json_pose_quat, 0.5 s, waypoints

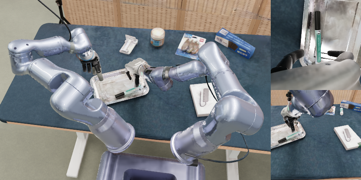R 406 133 67, -13 6 -99, 81 58 -7, 47, tips 15 92 118, 6 130 142, -6 84 88, -24 75 84, -40 78 72. L 367 273 118, -38 -46 -80, 77 33 -55, 43, tips -17 90 121, -6 126 144, 6 79 94, 21 77 75, 36 81 62. Camera -469 -31 1137, 61 11 -78, 17 -99 0
{"right": {"position": [0.406, 0.133, 0.067], "rotation": [0.070, -0.457, -0.887, 0.005], "gripper": 0.047, "thumb": [0.015, 0.092, 0.118], "index": [0.006, 0.130, 0.142], "middle": [-0.006, 0.084, 0.088], "ring": [-0.024, 0.075, 0.084], "little": [-0.040, 0.078, 0.072]}, "left": {"position": [0.367, 0.273, 0.118], "rotation": [0.045, -0.489, -0.814, 0.311], "gripper": 0.043, "thumb": [-0.017, 0.090, 0.121], "index": [-0.006, 0.126, 0.144], "middle": [0.006, 0.079, 0.094], "ring": [0.021, 0.077, 0.075], "little": [0.036, 0.081, 0.062]}}

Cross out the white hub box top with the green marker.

{"right": {"position": [0.405, 0.139, 0.059], "rotation": [0.071, -0.453, -0.889, 0.010], "gripper": 0.044}, "left": {"gripper": 0.050, "index": [-0.006, 0.125, 0.143]}}
